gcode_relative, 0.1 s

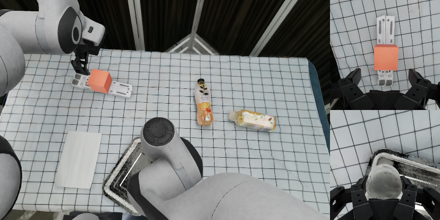R 278 14 82, -2 0 -100, -98 18 2, 56. L 582 290 185, 0 0 -100, -99 15 0, 85. Camera 167 0 845, 36 1 -93, 8 -100 2

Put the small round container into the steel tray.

T1 G91 G1 X-10.6 Y19.9 Z-0.4 A0.1 B-0.1 C-0.1 S16.5
T2 G91 G1 X0.0 Y0.0 Z0.0 A0.0 B0.0 C0.0 S85.0
